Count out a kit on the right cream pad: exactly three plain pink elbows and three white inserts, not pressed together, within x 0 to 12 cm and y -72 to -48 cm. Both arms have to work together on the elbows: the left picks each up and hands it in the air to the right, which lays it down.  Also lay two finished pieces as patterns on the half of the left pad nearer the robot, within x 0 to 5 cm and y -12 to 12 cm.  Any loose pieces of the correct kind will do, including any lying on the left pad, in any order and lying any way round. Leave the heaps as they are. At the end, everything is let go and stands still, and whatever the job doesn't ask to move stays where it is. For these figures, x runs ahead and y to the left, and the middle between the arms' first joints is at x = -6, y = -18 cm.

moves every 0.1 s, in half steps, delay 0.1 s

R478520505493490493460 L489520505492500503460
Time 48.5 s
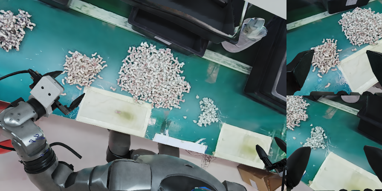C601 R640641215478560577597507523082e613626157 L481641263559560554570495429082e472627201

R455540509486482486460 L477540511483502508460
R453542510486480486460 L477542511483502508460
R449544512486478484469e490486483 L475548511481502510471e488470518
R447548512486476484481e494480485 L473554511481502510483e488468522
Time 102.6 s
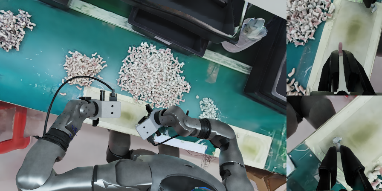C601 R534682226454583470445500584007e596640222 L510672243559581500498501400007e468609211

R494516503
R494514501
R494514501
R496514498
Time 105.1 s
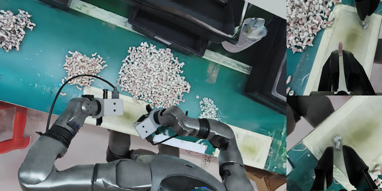C601 R535682226453584472449501586015e597640221 L514672243565576495500493400007e468611213

R544484483489542509500 L524506481469492490500
R548490484489542509500 L528508483467492490500
R551490490491542509500 L528508483467492490500
R551486492491542509500 L530508480467494494500
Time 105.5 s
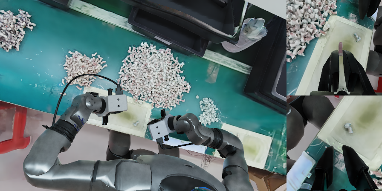C601 R544680223443580479473506596015e607642211 L520672242571569486503477403007e469615216

R554484494491542507500 L530506478465494496500
R556482495491542507500 L534506478466496498500
R558482495491542505500 L536504478466498498500
R560482497493542505500 L538504477466500502500
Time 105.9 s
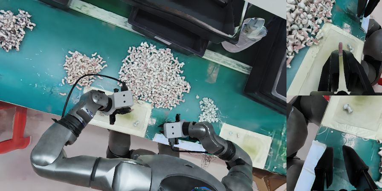C601 R555679221437577490499512599015e615641197 L526672240575562477504461408007e471620219

R562482497492542503500 L538504477464500504500
R568482496494542501500 L539504475465500508500
R570480498496542500500 L539504475465500512500
R576480497498542498500 L538504477467502514500
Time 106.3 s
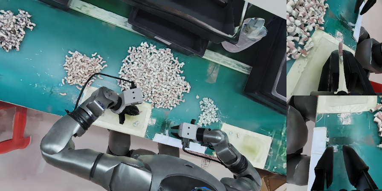C601 R567677219436577502525518595015e620636184 L534672238574558466505444417007e475626224

R578478499500542498500 L538504477470502516500
R553482504504528498500 L520506481477502513500
R553482506506526497500 L505506489487500510500
R563484501505528495500 L496504497497500504500
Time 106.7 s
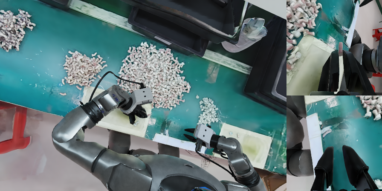C601 R578675218439578515546519587015e621629171 L540672235570556457508433426007e479631229

R560488495502526496500
R567484502507526493500
R574484499507528493500
R572488493507526493500
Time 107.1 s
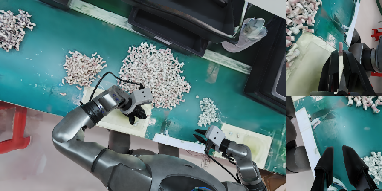C601 R589673217445579527560515579015e619624164 L540672234570556456509432427007e479631229

R574484499511526491500
R574484497511524491500
R576488493511526491500
R552492496507516493500
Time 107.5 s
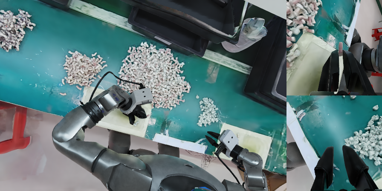C601 R601670217453579539572509568015e615621156 L540672234570557456508433427006e479631229

R544494495505512495500
R539494491503510496500
R539496489503512496500
R533498490503510496500
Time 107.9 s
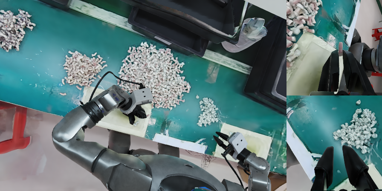C601 R608669216459578547578504563015e612621153 L540672235570557456509433427007e479630229

R529498492502508496500
R525500491500508498500
R521500489500508498500
R517500490500506498500
